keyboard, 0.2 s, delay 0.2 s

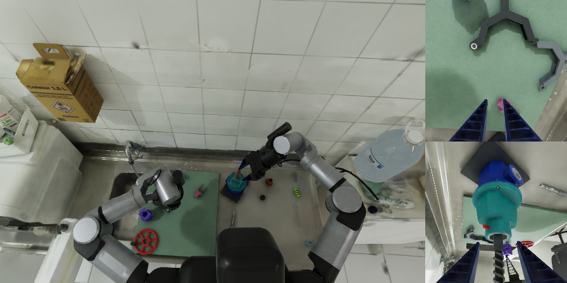R 118 984 373, -50 86 -10, 22 1 -98, 51. L -180 1041 284, -7 99 10, -18 -11 98, 23. Camera 1170, -1 88 48, 100 1 0

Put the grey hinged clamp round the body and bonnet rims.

L> a9 f4 w1 j1
